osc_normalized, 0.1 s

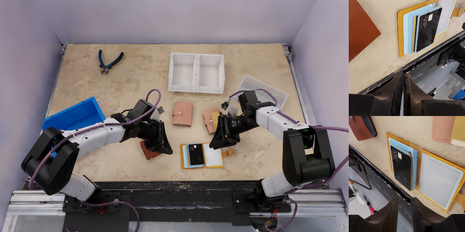R 198 -140 73, -4 72 -70, 3 -70 -72, 16. L 175 29 75, 2 -66 -75, 4 -75 66, 0. Camera -162 10 959, 48 0 -88, 0 -100 0

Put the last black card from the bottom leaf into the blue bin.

[-0.002, 0.000, 0.001, 0.001, 0.001, -0.004, 0.61, 0.000, 0.000, 0.000, 0.000, 0.000, 0.000, 1.00]
